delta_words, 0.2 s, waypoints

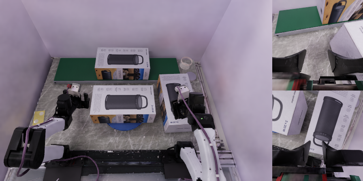R 258 780 398, -18 70 69, 93 -9 35, 46. L -291 869 514, 16 37 92, 98 -1 -17, 85. Camera 956, 4 83 55, 100 -5 0

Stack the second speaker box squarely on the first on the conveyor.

R left 25 up 3 away 63 tipaway 11 ccw 7 tipleft 5 open 15 L right 6 up 21 away 23 tipaway 15 ccw 3 tipright 2 open 1
